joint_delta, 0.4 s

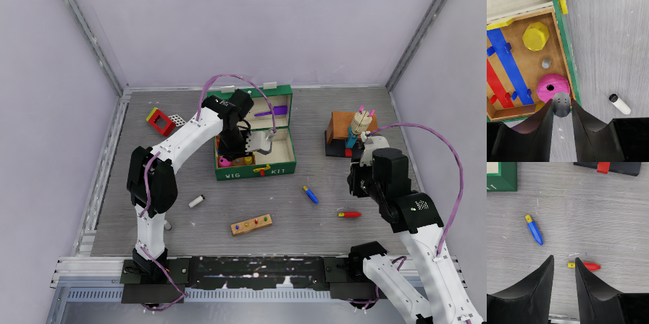R joints 13 40 50 -51 6 5, 208 -273 215, 76 7 -64, 10 -100 0, 22. L joints -35 114 105 -71 11 61, 332 72 140, 1 -25 -97, -99 12 -4, 18. Camera -159 17 955, 50 2 -87, 0 -100 -2

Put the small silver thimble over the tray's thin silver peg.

R500500500500500500499 L506593576490520535482
